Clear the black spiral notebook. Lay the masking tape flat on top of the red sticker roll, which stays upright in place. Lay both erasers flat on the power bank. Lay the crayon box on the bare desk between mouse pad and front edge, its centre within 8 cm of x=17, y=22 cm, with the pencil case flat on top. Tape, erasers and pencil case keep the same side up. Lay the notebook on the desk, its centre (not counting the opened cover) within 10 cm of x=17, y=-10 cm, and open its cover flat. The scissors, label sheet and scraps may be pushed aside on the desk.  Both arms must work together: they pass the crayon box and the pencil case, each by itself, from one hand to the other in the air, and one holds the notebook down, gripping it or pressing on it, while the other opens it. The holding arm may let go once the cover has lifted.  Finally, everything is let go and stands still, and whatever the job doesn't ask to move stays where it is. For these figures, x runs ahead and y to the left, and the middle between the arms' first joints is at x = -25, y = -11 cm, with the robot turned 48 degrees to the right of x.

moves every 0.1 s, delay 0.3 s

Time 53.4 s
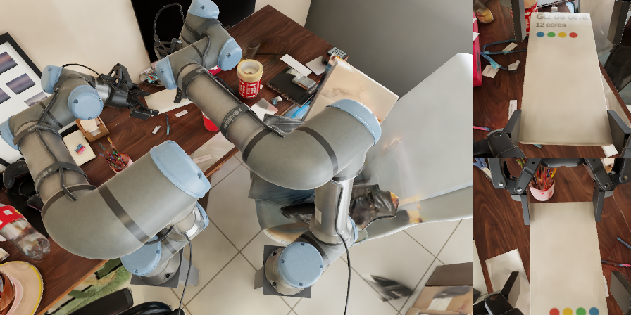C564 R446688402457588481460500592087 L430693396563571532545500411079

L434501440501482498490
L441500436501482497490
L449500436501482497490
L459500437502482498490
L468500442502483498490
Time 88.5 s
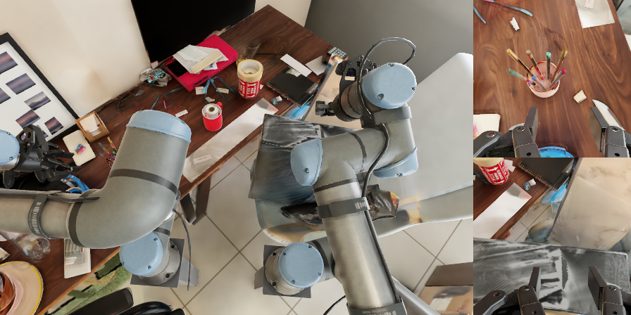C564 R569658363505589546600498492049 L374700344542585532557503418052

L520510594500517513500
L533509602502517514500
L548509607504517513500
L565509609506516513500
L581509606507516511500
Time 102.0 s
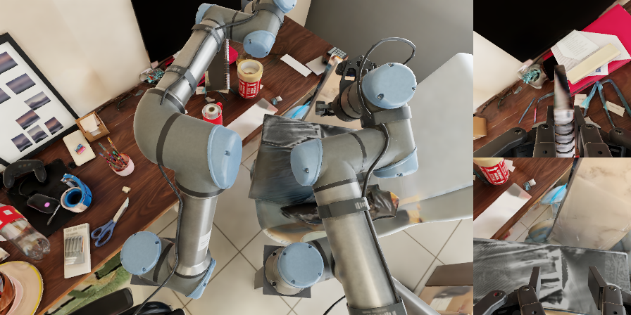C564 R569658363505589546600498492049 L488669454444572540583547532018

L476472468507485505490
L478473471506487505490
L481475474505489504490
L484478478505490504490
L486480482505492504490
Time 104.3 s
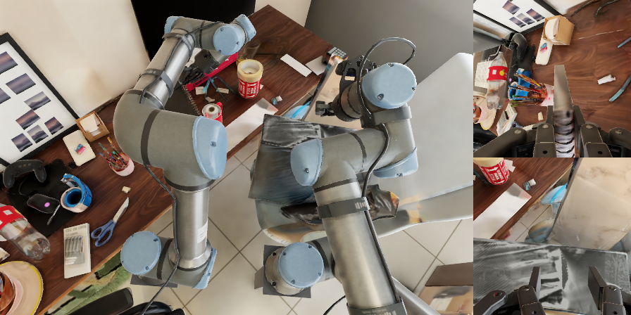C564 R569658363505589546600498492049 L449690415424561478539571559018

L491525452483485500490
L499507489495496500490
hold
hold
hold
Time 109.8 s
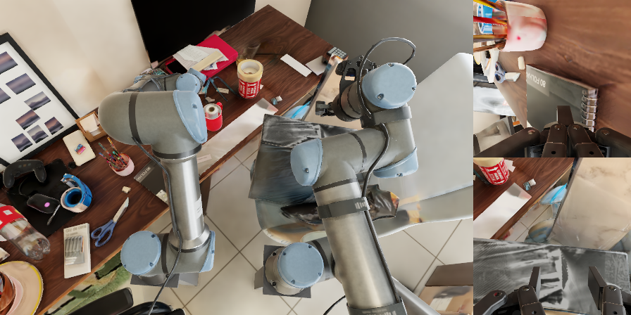C564 R569658363505589546600498492050 L428745382456560433529580552000

L478488442529462512500
L483493441530459513500
L489500441530458513500
L495506446528459512500
L499511452526462511500
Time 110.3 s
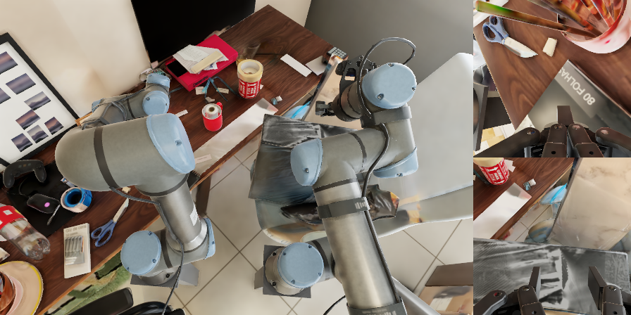C564 R569658363505589546600498492050 L416738361477580445484552584000

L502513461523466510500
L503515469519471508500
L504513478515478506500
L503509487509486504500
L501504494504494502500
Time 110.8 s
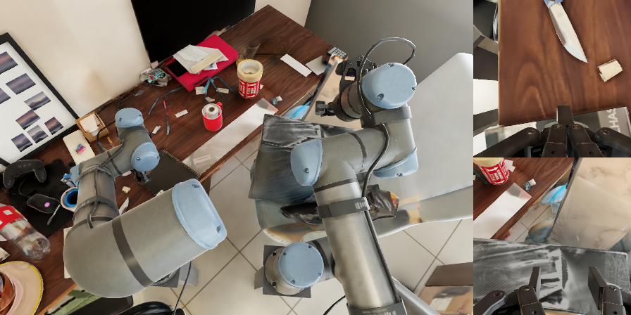C564 R569658363505589546600498492050 L414742339487595473429510570000

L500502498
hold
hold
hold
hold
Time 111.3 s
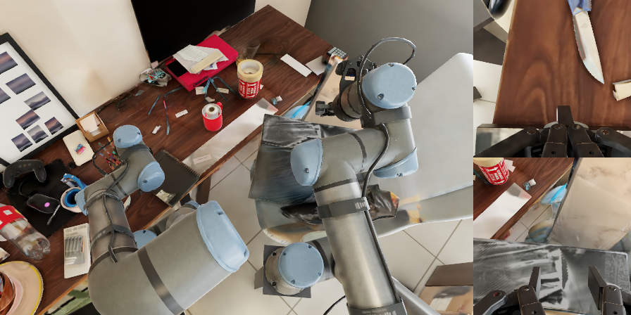C564 R569658363505589546600498492050 L415745334487597482419500558000

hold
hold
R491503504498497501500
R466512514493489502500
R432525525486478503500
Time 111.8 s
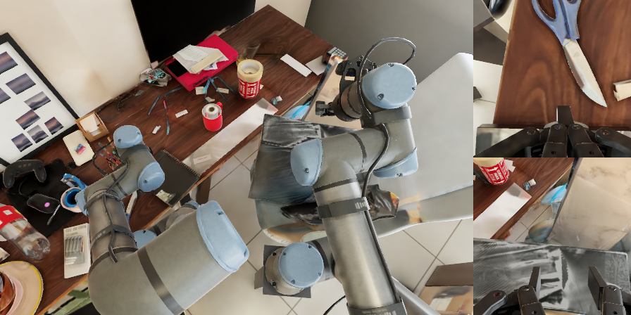C564 R569658363505589546600498492050 L415745334487597482419500558000

R401538529480470504500
R383546524476466506500
R377549514475465506500
R385547503477468506500
R405540496481474505500
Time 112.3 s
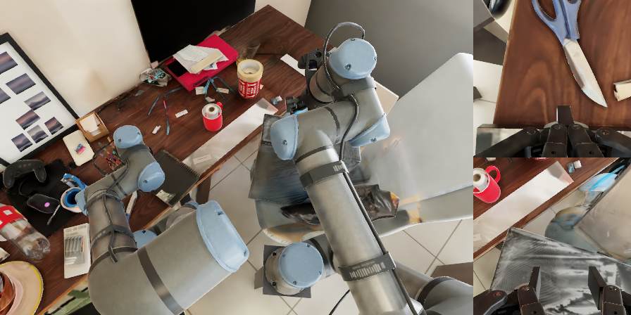C564 R543668372490595528598504520050 L415745334487597482419500558000

R437527494487484504500
R472512497494493502500
R493503499
hold
hold
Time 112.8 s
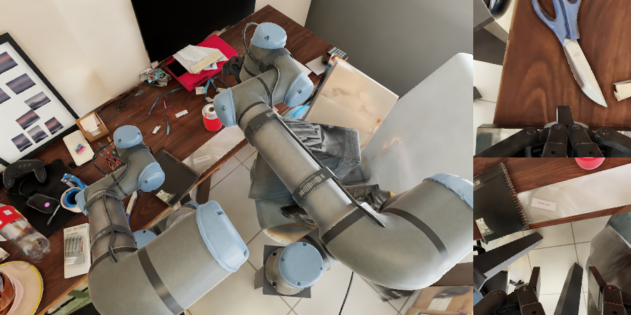C564 R501686374477597492581524553050 L415745334487597482419500558000

hold
R496502501499498500500
R483511503495494501500
R465524504490488503500
R447537505485482506500
R435549505481478508500
R427559504478477511500
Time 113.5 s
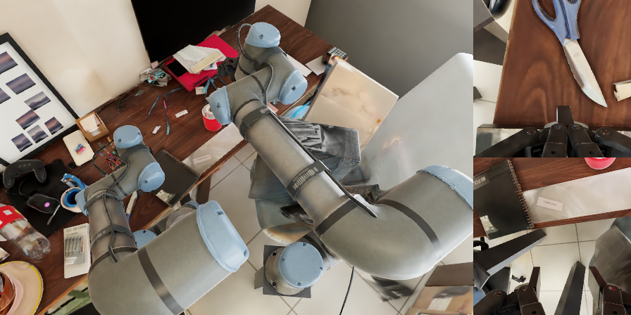C564 R498687375476597489579526555050 L415745334487597482419500558000

R424567501477478513500
R425572498477481515500
R429575496478483515500
R438572494481487514500
R448565493484490513500
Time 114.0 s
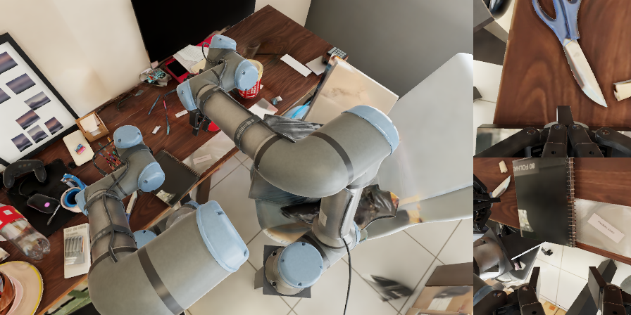C564 R466713378471582450550557565050 L415745334487597482419500558000

R462552492488494510500
R477534495492497507500
R490515497496499503500
R498504499
hold
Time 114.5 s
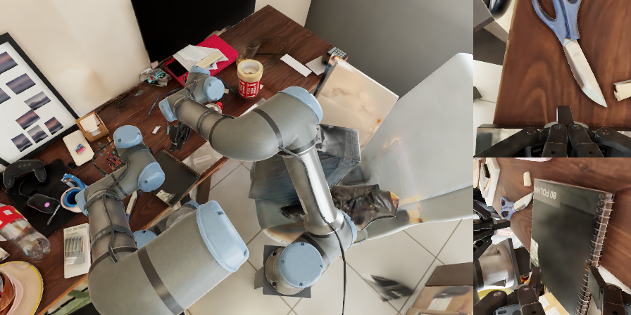C564 R441742376467559427525580554050 L415745334487597482418500558000

hold
hold
R499506499 L498504503
R499511498 L497508505
R499515498 L496511507
R499515498 L496511506
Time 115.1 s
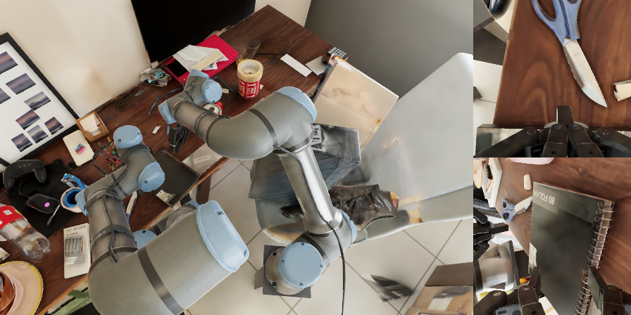C564 R440744376466557425523582552050 L415745334487597482418500558000

R499510499 L497507504
R499509499 L498507504500501500500
R500509499 L498506505
R500510498 L498508505
R499507497 L498507503
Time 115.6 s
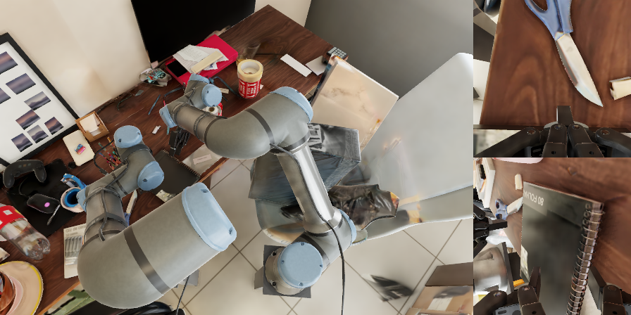C564 R439749375466557425523582552050 L413749337487597482418500558000

R498504496 L498507502
R497503496 L499507502
R498502496 L499506502
R498502497 L500505501
R498501496 L500505500
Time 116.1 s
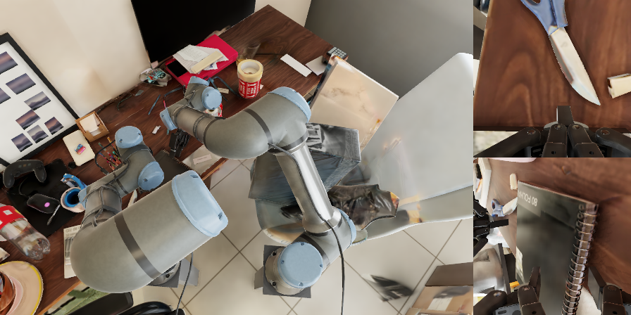C564 R439752374466557425523582552050 L412752338487597482419500558000

R498500497 L500506500
R498500496 L500506501
R498499498 L500505500
R499499498 L500503500
L500503500
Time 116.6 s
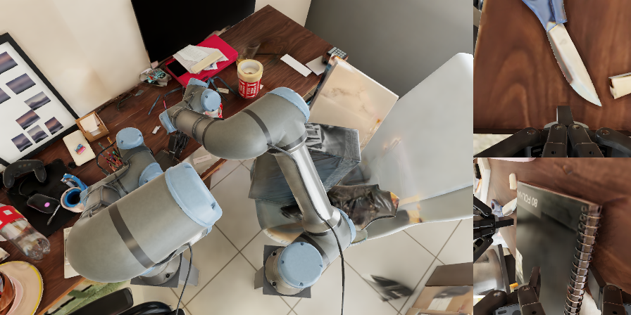C564 R438753373466557425523582552050 L412755339487597482419500558000

L500503501
L501503501
L501502501
L501502501
L501503501
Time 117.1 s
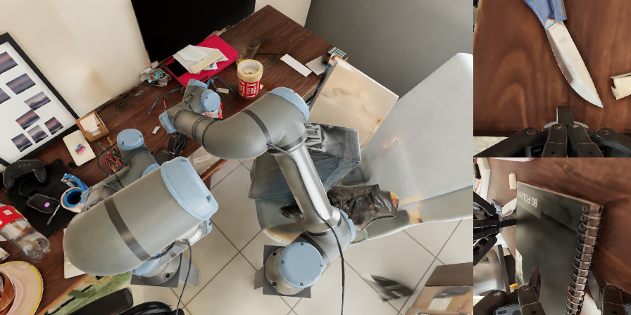C564 R438753373466557425523582552050 L412756339487597482419500558000

L501503501
L501502501
L501500501
L502500502
L502500503
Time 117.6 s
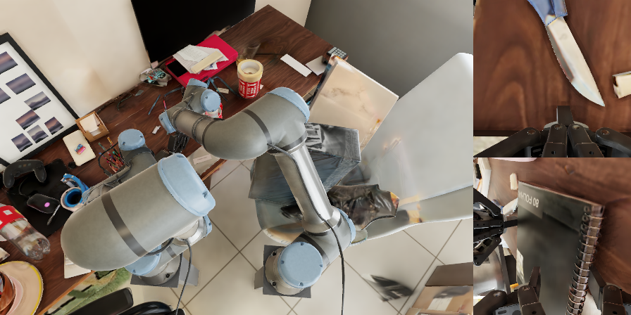C564 R438753373466557425523582552050 L412758339487597482419500558000

L501500503
L501499503
L501499503
L501499503
hold
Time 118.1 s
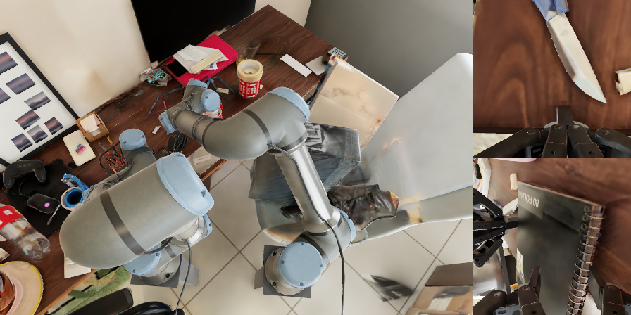C564 R438753373466557425523582552050 L413758340487597482419500558000

hold
hold
hold
L501500502
L501500502
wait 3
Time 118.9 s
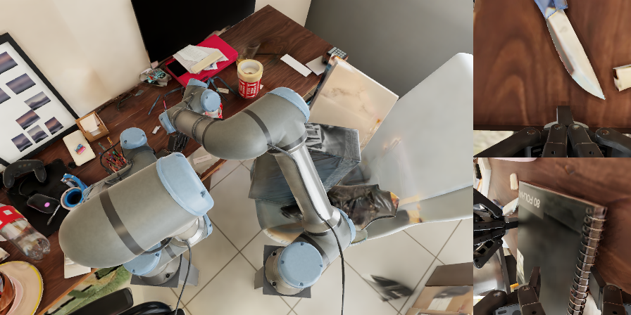C564 R438753373466557425523582552050 L413758341487597482419500559000

hold
L501500501
L501500502
L501500502
L501500502
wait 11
L501496502
L501493502
L501490502
L501489502
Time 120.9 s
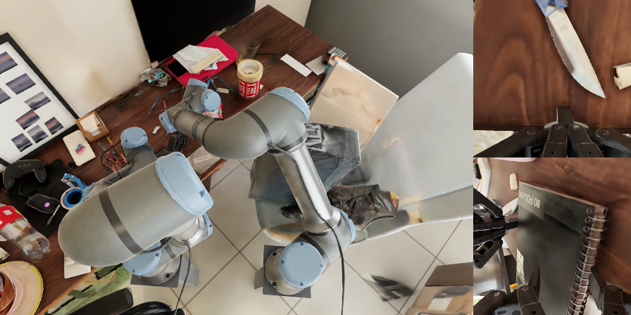C564 R438753373466557425523582552050 L414758341486597481419500559000

L501488503
L501487503
L502487504
L502486504
L502486504
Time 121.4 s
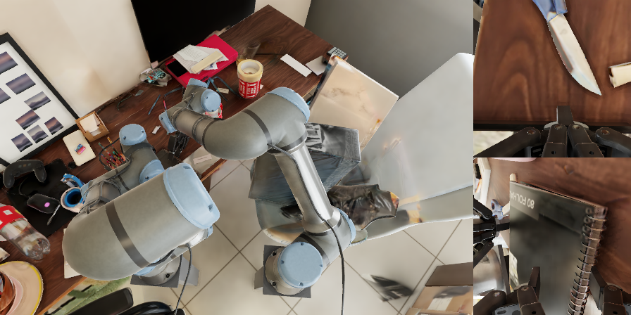C564 R438753373466557425523582552050 L414753341487597481419500559000

L502486505
L502486505
L503486505
L503486505
L504487506
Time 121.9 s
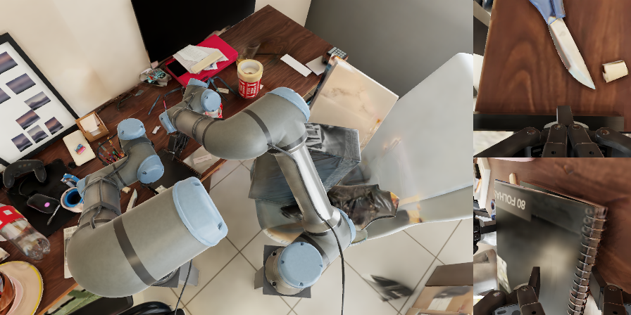C564 R438753373466557425523582552050 L415748342487597481419500559000

L504487506
L504487506
R498500499 L504487507501501499500
R498500499 L504488507
R498500498 L505488507503501498500
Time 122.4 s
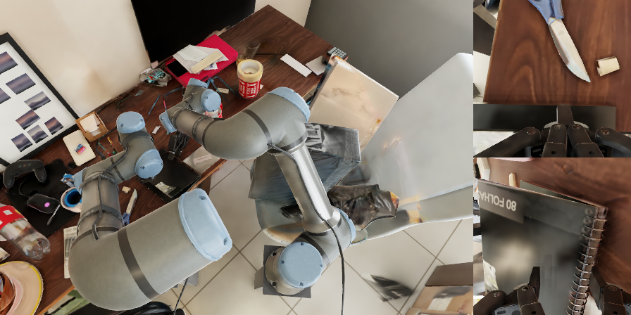C564 R438753373466557425523582552050 L416741344486597481419500559000

R498500498 L506488507504500498500
R498500498 L506488508506500496500
R499499499 L506489508506500496500
R500500500 L503493505504500497500
L501497502
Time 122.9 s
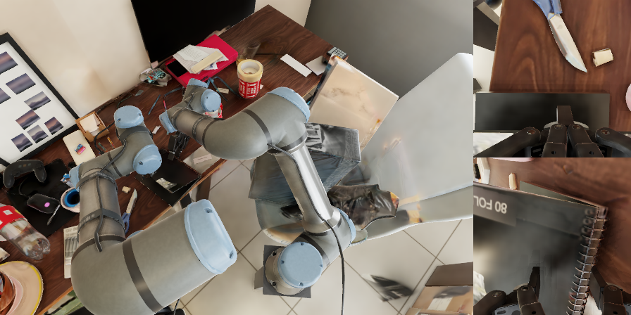C564 R438753373466557425523582552050 L418736347489598485419500559000

hold
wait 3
R502498504 L502496503504500498500
R504495508 L505492507507500495500
R505492511 L507490510510500493500
R505492511 L507490509510500493500
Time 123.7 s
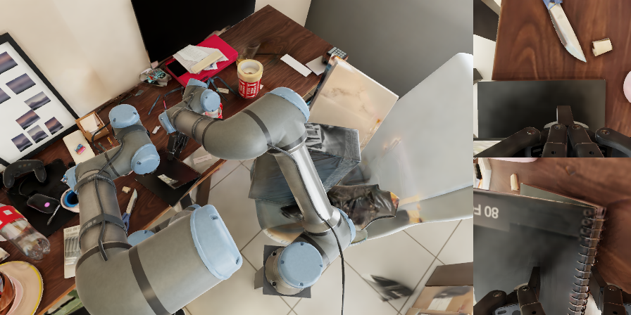C564 R437753373466557425523582552050 L419733348492599489419500559000

R505492511 L506490510510500493500
R506493511 L507491510510500493500
R505493511 L508492511510500493500
R505493511 L508492510510500494500
R505493511 L508493510509500494500
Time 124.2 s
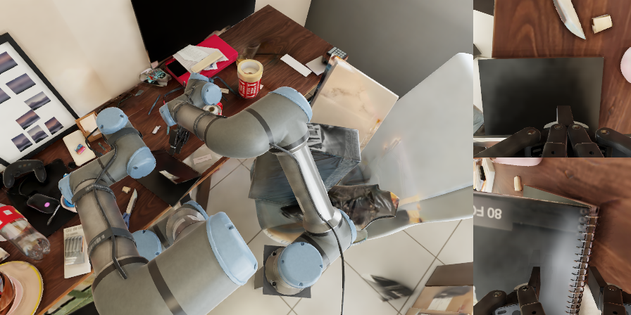C564 R440749377466557425523582552050 L422729353503600504419500559000

R506493511 L508493510508500494500
R505493511 L509493511508500494500
R505493511 L509493511508500494500
R505493511 L508494511507500495500
R506492511 L508495511506500496500
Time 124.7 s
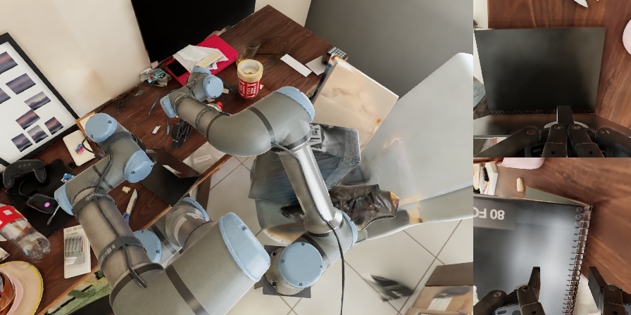C564 R442745382466557425523582552050 L425725358513597518419500559000

R504492508500500499537 L509497512503500498500
R503492505500500499537 L509498512
R502492503500500500536 L509498513501500499500
R502491504500500500523 L508497512
R502489504500500500511 L508498513
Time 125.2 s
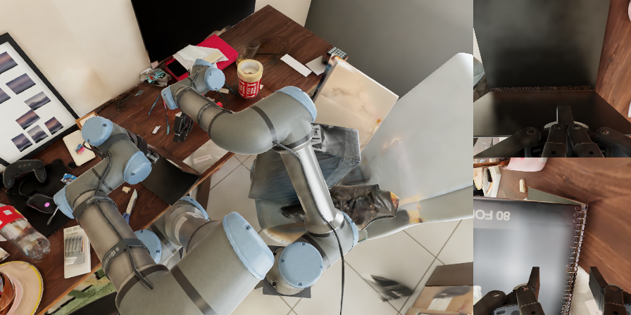C564 R444741387466557425524582552058 L430723363519594527419500559000

R501488504 L508500512
R502489503 L508501513
R501489504 L508501513
R502489504 L508501513
R501489504 L507502511
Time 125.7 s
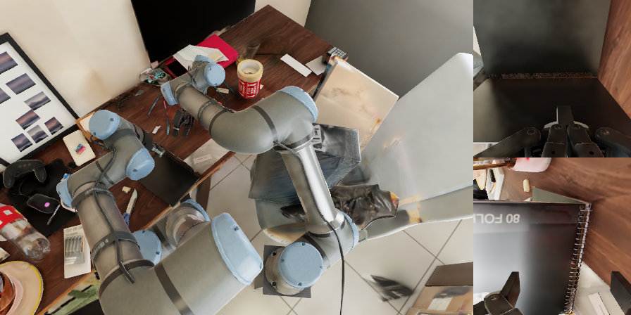C564 R445738388467557425524582552087 L434722368520594528419500559000

R502492502 L505502508
R501492502 L504502507
R502492502 L505501508
R501492503 L505501508
R501492503 L505500507
